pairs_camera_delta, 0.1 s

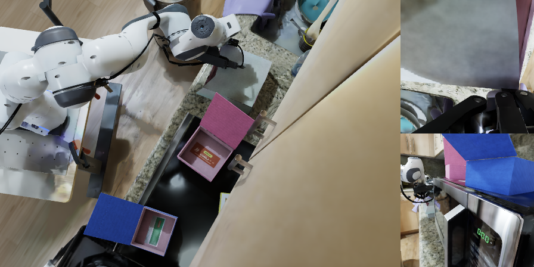R 99 -350 1521, 27 -10 96, -90 -36 22, 0. Camera 1517, 0 -17 -99

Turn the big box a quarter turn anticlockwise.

position x=-8 y=+4 z=-3 rotation rx=-0.4 ry=+0.3 rz=-0.1 grip=+1
